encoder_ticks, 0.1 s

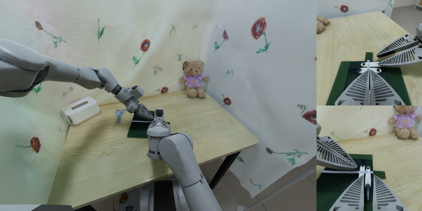R joints -79 11 -34 -120 17 -58 -51, 383 12 42, 78 -4 -62, -4 -100 0, 24. L joints -22 31 136 -57 -70 -16 -57, 428 62 52, -5 -66 -75, -100 8 -1, 0. Base. Camera -112 24 578, 78 -1 -63, -1 -100 -1
1144,2171,1663,679,2240,1384,1466,24,1794,2406,3598,1401,1251,1865,1405,0,0,0,2048

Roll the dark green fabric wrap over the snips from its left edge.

1158,2175,1725,678,2281,1389,1514,0,1738,2410,3636,1347,1288,1918,1433,0,0,0,2048
